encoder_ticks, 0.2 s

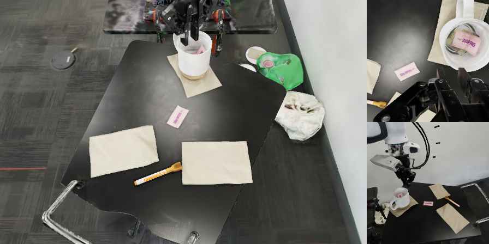R joints -6 -11 4 -154 1 146 -39, 418 -14 173, 4 -1 -100, -58 82 -3, 24. Camera 831 -27 557, -46 0 -89, 1 100 -1
1981,1925,2098,296,2057,3710,1607,24

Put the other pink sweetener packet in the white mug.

1980,2136,2077,467,2049,3720,1394,29
